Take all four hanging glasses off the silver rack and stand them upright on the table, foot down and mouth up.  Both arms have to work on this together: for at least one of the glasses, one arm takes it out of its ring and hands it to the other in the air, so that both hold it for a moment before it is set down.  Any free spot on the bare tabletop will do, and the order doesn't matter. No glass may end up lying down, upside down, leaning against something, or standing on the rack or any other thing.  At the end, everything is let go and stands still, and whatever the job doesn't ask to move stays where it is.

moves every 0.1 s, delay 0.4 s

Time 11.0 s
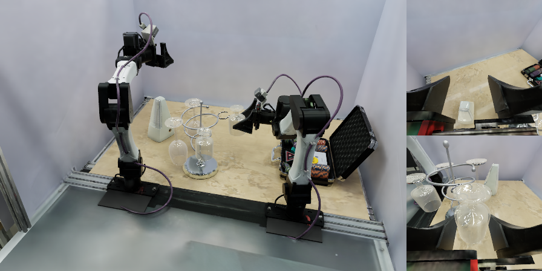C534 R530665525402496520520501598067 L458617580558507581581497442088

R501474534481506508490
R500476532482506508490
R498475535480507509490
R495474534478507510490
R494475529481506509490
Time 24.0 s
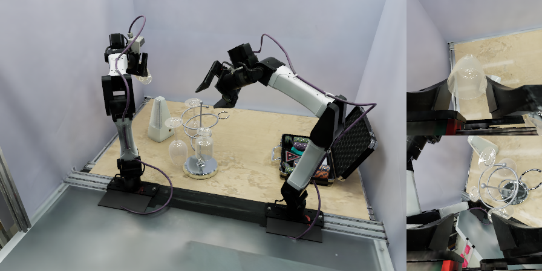C534 R501626501438553558568573507088 L428636586531541586593506464068

R511526490503509479500 L481556476475498505490
R509527491503510479500 L483555474476498505490
R508527491504510480500 L485557470475497505490
R509526493505511480500 L487559466475497505490
R510525494507511480500 L488564462473497504490
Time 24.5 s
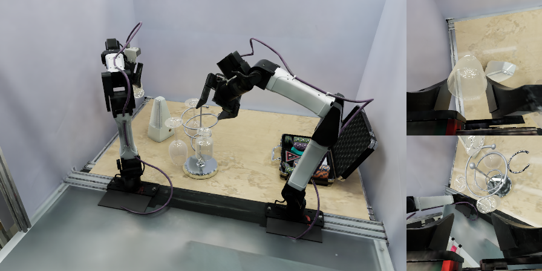C534 R503635490452564560584554509088 L419651583524561575594506466068

R510518499506509484500 L491559464475498502490
R509519499508509484500 L492562463475497502490
R509521498510510483500 L493563461476497503490
R507522496511509482500 L494561461477497504490
R506529494514509479500 L497558463479498503490
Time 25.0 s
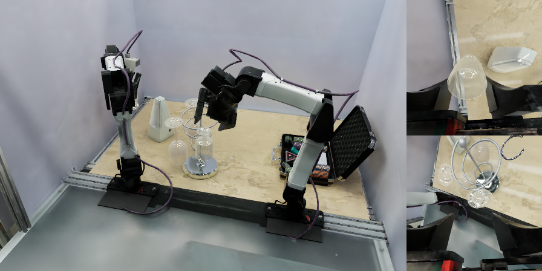C534 R502644484468570564593536507088 L414662578516575565594507468068

R507531496518510477500 L500552466481498502490
R508531498522510477500 L503551472485499500490
R508529500523509478500 L504548476487500499490
R511521505520507482500 L505540481489501498490
R510512508516505488500 L506536482490501497490
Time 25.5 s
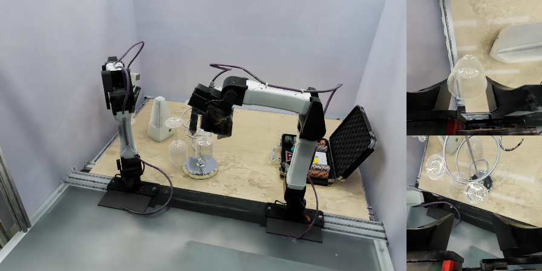C534 R500651479481567572597522506088 L411676571510585552595506470068

R509507510512503491500 L507535481490501497490
R507506509509502492500 L508537477488501497490
R506507507508501492500 L508535476488501497490
R506508508507501492500 L508532477488501497490
R508509510506502492500 L508530477488501497490
